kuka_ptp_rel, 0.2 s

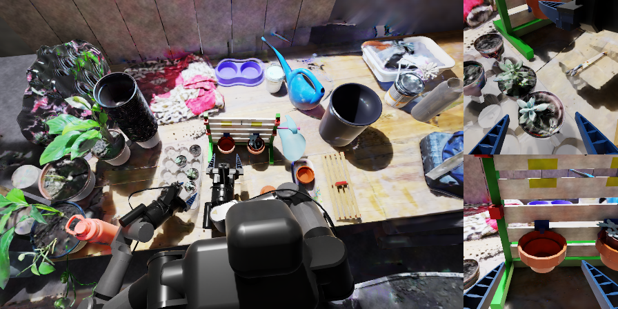R joints -61 -11 86 -95 27 108 9, 451 32 109, 98 -12 -18, -12 -99 1, 92. L joints 21 55 1 -129 83 33 130, 335 205 61, 63 -59 -50, -68 -73 0, 73. Camera 19 30 1137, 39 -2 -92, -9 -100 -2

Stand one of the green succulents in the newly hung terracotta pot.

R: GRIP(92.1)
L: PTP_REL {A1 -2.50, A2 -0.94, A3 -2.19, A4 1.24, A5 -2.52, A6 0.07, A7 -1.54}
L: GRIP(68.3)
